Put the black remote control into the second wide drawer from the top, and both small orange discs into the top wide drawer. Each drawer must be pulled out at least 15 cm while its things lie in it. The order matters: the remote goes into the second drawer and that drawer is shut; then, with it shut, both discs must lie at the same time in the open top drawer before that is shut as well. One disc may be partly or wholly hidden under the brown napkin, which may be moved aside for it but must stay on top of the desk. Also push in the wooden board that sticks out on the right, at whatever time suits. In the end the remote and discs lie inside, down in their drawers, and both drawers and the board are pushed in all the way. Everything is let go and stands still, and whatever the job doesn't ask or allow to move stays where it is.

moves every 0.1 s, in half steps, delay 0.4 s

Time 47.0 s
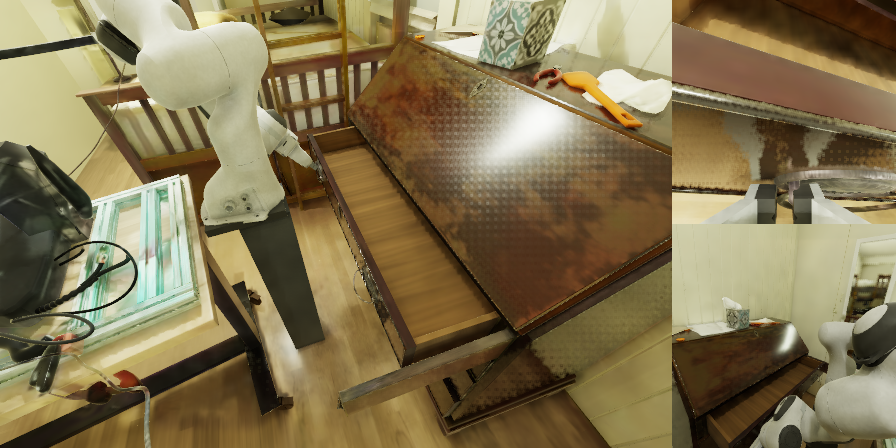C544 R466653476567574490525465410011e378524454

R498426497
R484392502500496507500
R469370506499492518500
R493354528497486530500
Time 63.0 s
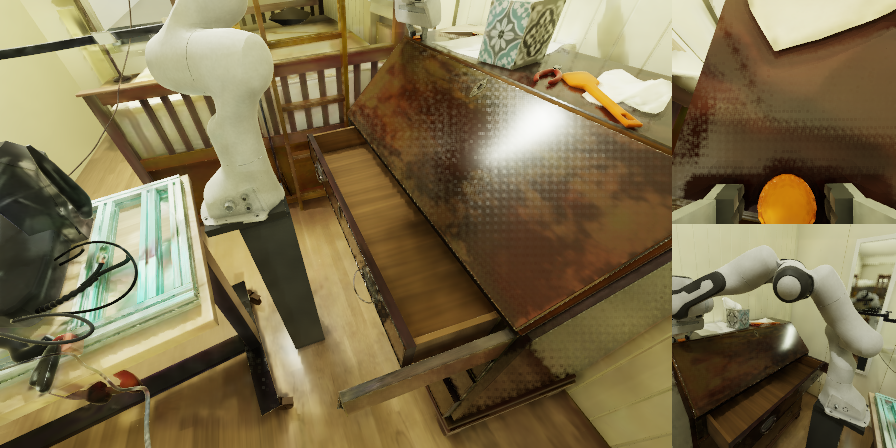C544 R565568538522597511543500410046e466491456

R500500500500498500460
R500500500500500500460
R499496498500500500468
R500496500500498500470
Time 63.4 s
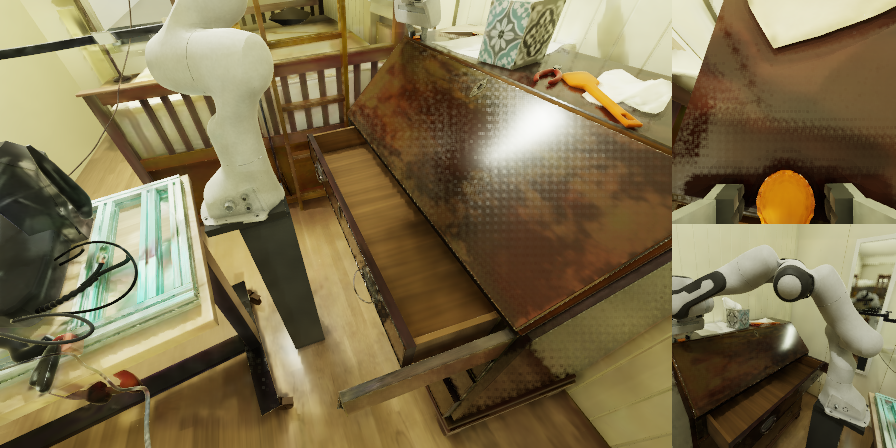C544 R565568537522597510543500410046e466491456

R500496500500498500470
R500496500500498500470
hold
hold
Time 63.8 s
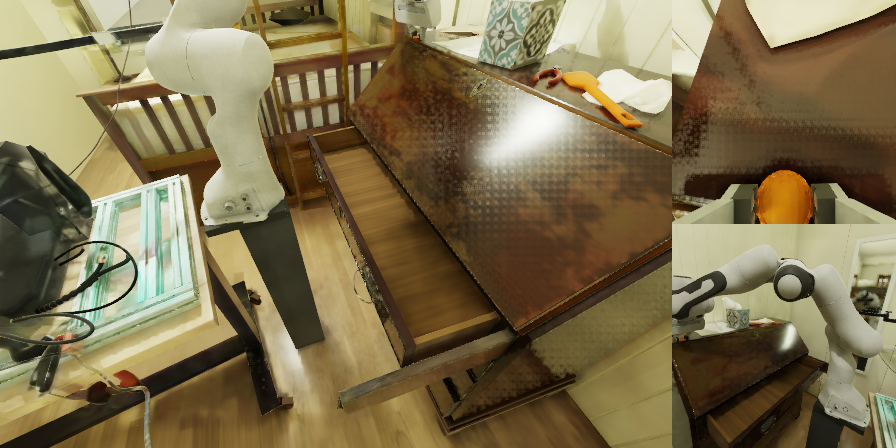C544 R565568537522597510543500410030e466490455

hold
R500496503
R500496503
hold
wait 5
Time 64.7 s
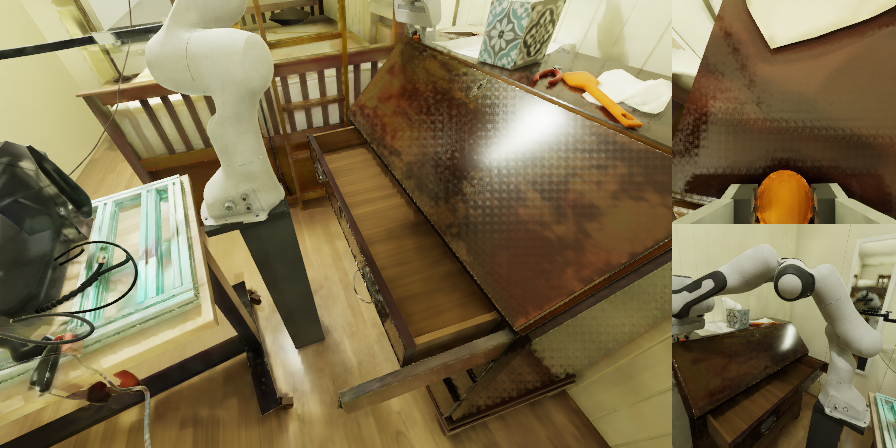C544 R565568537522597510544499410030e465490455

R500492500
R500484500
R485456494498504501490
R473432488498506504490
R431444469496510505490
R394466447496516508490
R367524428496518508490
R355570415496518508490
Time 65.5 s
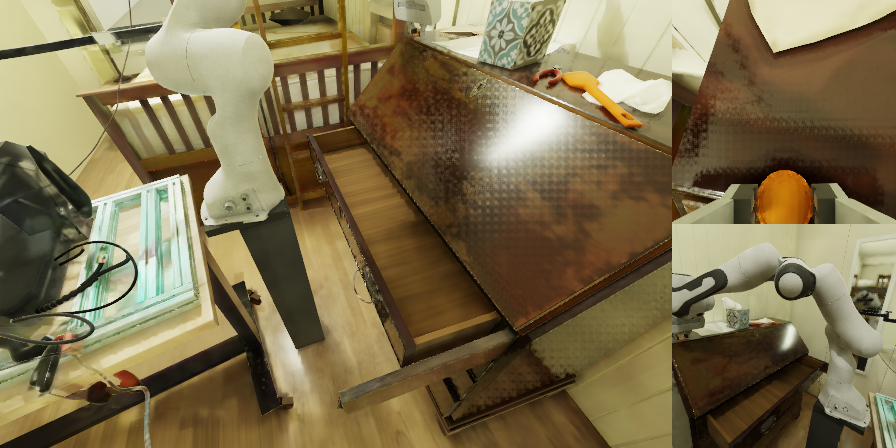C544 R564564537521597510545499411030e464487454

R364608410498514504490
R376630406501512502490
R389636406502510499490
R397634405503510498490
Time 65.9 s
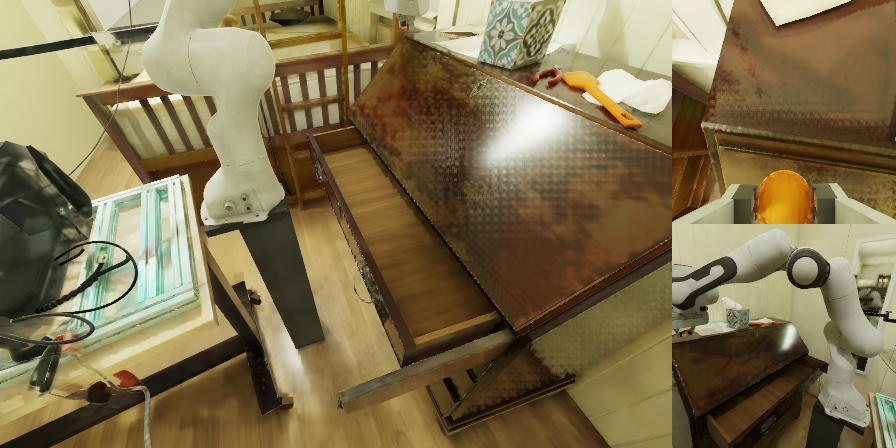C544 R546564529517598505540498408030e456478448

R400628408505510496490e485482481
R399622411505510496490e490490487
R397616410506510498490
R398610409506510498490
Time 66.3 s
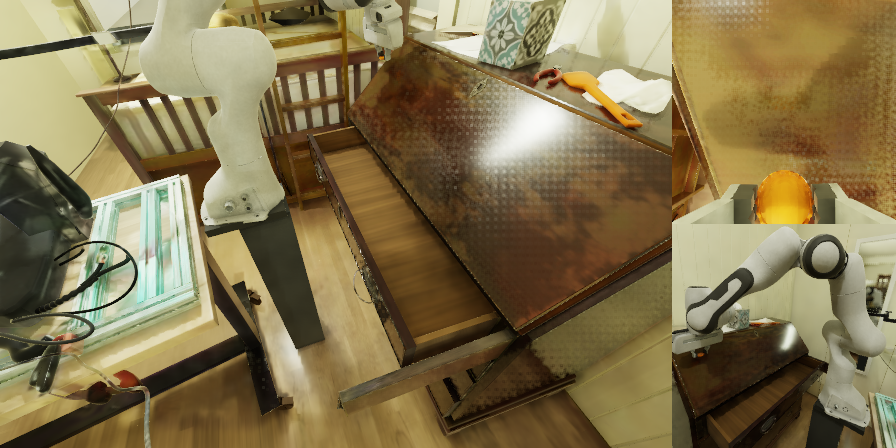C544 R530583518516599503538497408030e450474445

R397604407506510498490
R396600406507514500490
R396598406507516500490
R397598405506518501490
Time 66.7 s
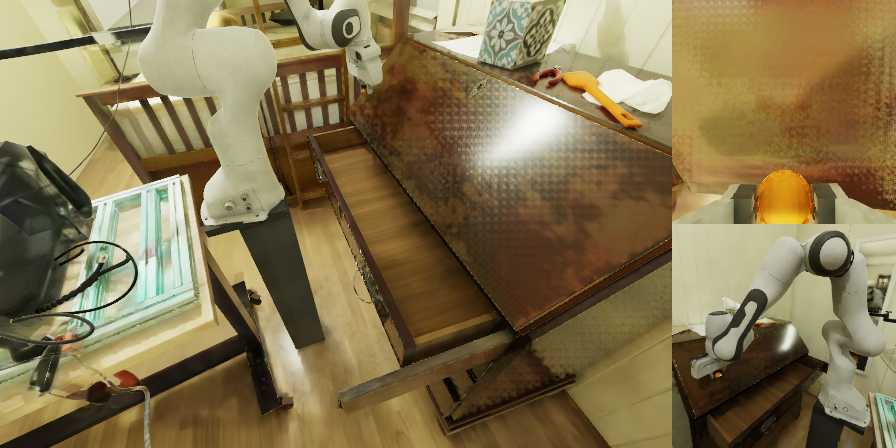C544 R511605503516599502538496407030e448473445

R420608418504520502490
R441620432504520502490
R485636461504518499490
R519652485503516498490
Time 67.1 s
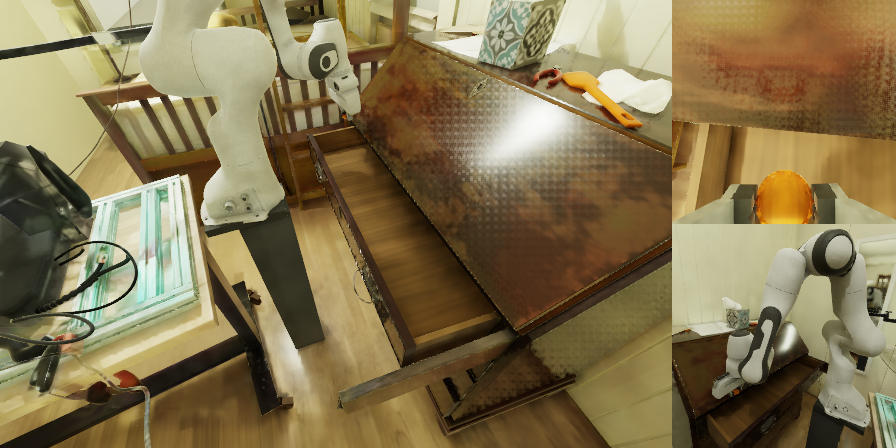C544 R492620489513599503536498407030e449476447

R540654503502514496490
R546652518502512496490
R543630523503510498490
R537608522505508496490
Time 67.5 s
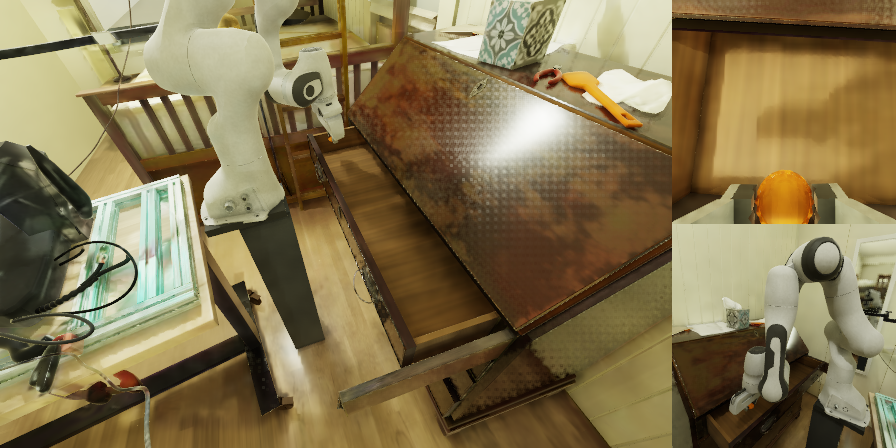C544 R485633481512599503533499406030e455483453

R530580520505508496490
R525558516505508496490
R521540514505508496490
R520528513506508498490
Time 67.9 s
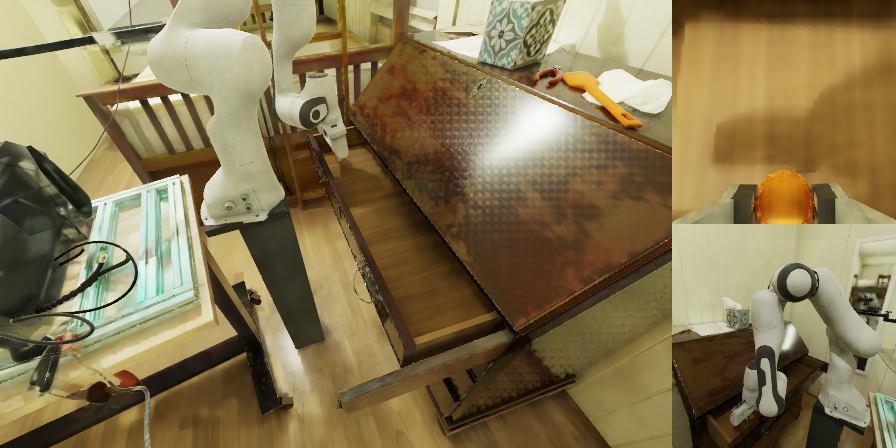C544 R488649481512599501531498405030e463497462

R518522511506508498490
R519518508506508498490
R519518508505508496490
R518518507505508496490
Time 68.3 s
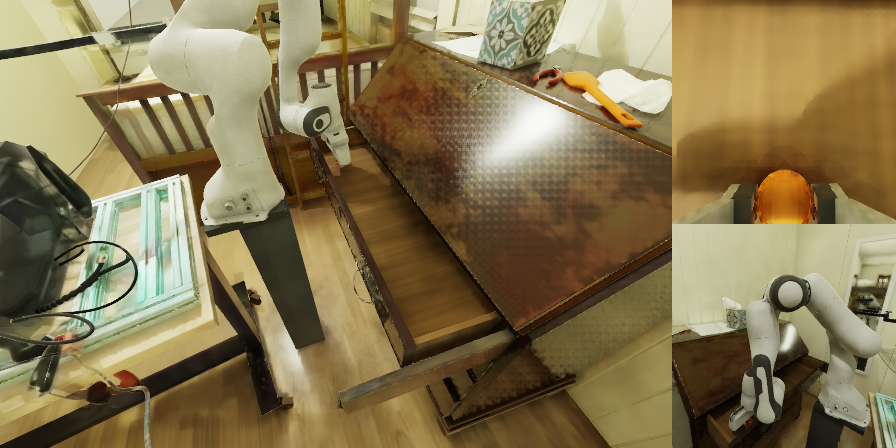C544 R489654482512599502531498405030e465503464

R515518506503508498490
R510516503
R504510502
R501504502
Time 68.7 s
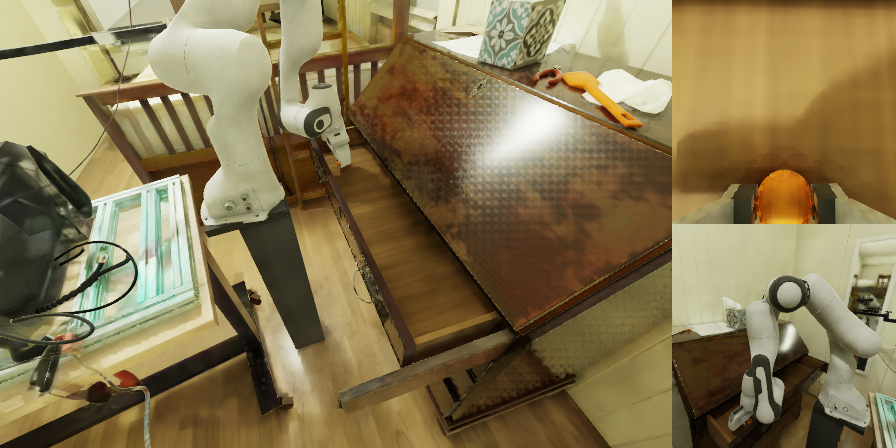C544 R490655483513599503530499405030e466504464

hold
R498496501
R500494500
R499494498
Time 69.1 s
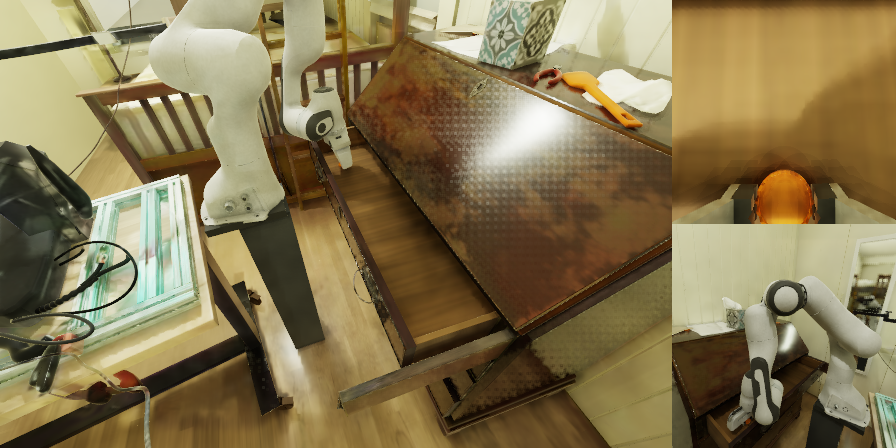C544 R492657483514599503527499404030e467507465

R499494498
R499494498
R499494498
R499494498
R499494498
R499494498500498500514
R499496498500498500514
R498496497500500500514
R499498496
R499498496
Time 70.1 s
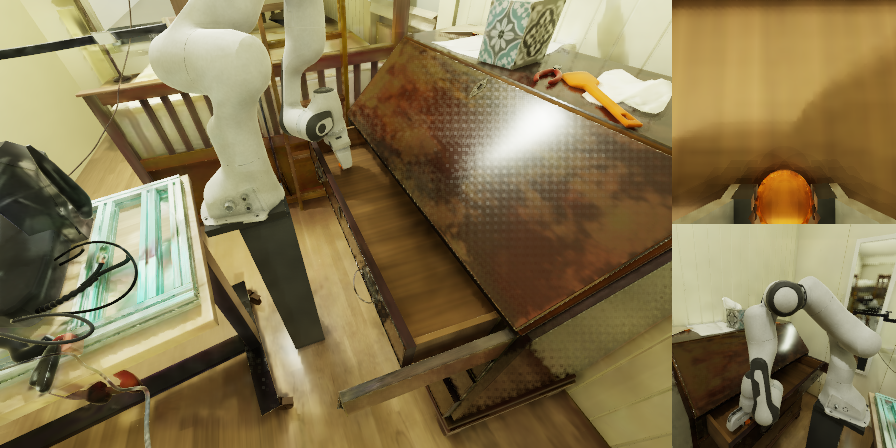C544 R492657484514599504527500404030e467507465

hold
hold
hold
R500486500
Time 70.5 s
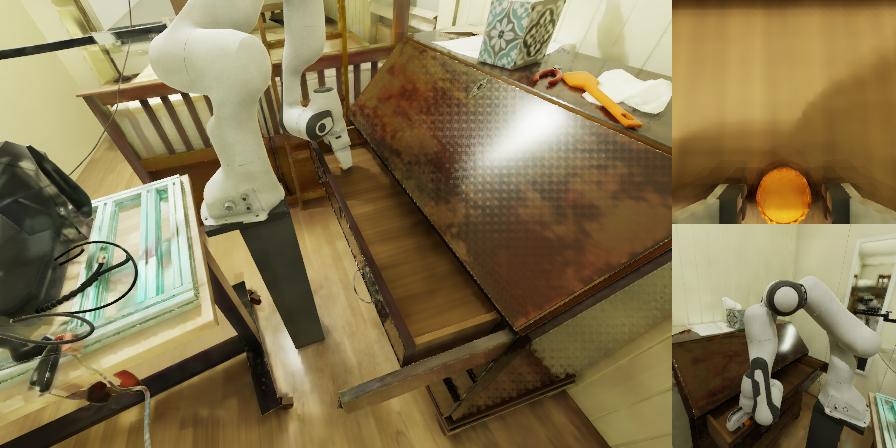C544 R491657484514599504527500404043e467506465

R499474498
R494434499
R490400497
R498364504503496500500
R507340510506494501500
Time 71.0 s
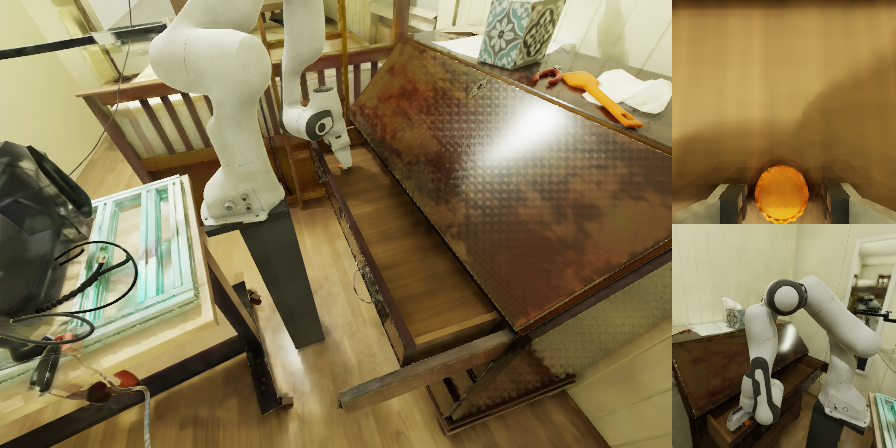C544 R491655483514599504527500404043e466503463

R531324521508490501500
R550316530510486500500
R569318538510484500500
R581322541510484500500
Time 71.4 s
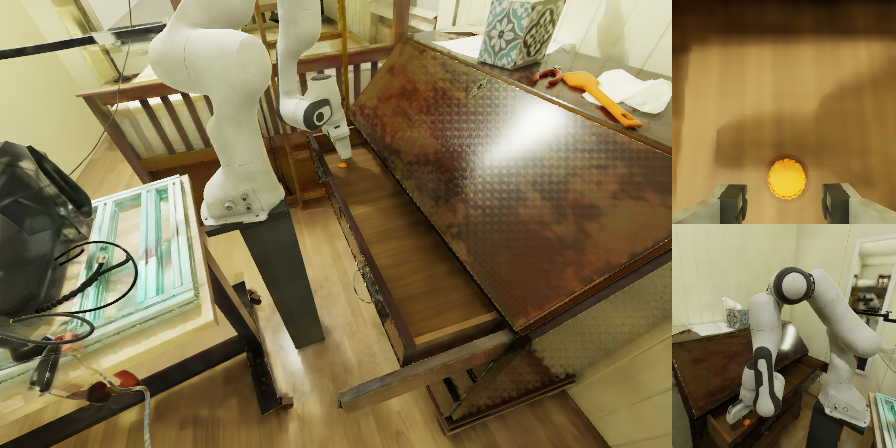C544 R492642485515599507528503404043e463493457

R590332545509484498500
R598338549509484496500
R605346556508484494500
R610352562507484492500
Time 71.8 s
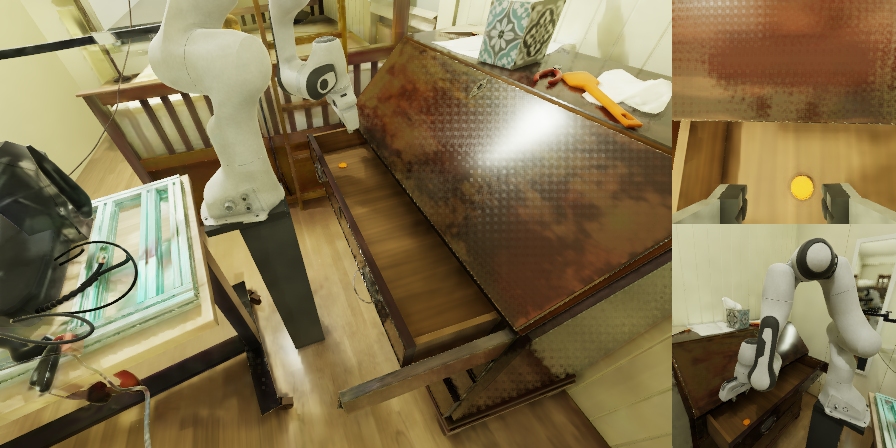C544 R502616492516598515533509406043e458475442

R618360566506484491496
R625364568504484489500
R632372571502486489500
R637378574500486487500
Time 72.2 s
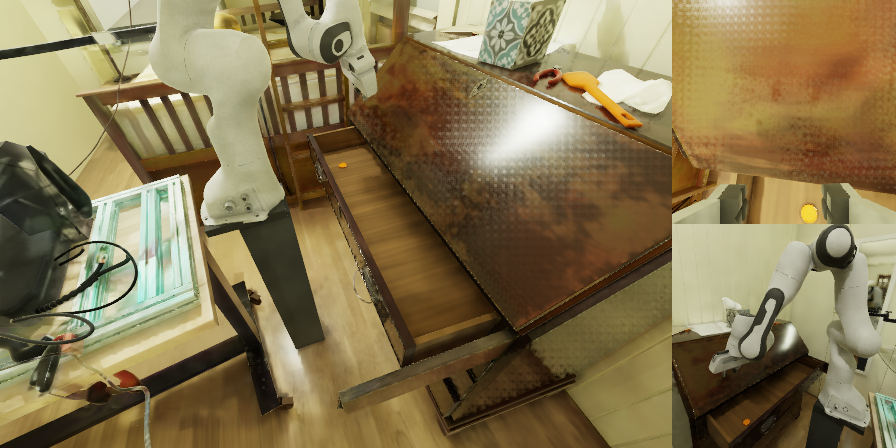C544 R516592499519596522538514409043e454466429

R645388578501486484500
R653398582500484480500
R662416588499484478500
R671432593497486477500
